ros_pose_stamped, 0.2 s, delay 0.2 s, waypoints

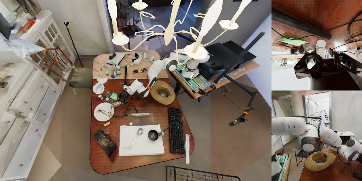R 902 -27 51, 78 10 -61, -13 99 -1, 58. Camera 991 578 1195, -24 -49 -84, -90 43 0
pose: {position: {x: 0.9017, y: -0.0274, z: 0.0510}, orientation: {x: -0.061, y: 0.896, z: 0.024, w: 0.439}}
gripper: {position: 0.0576}

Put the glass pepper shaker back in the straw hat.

pose: {position: {x: 0.9078, y: -0.0336, z: 0.0382}, orientation: {x: -0.056, y: 0.894, z: 0.020, w: 0.444}}
gripper: {position: 0.0569}
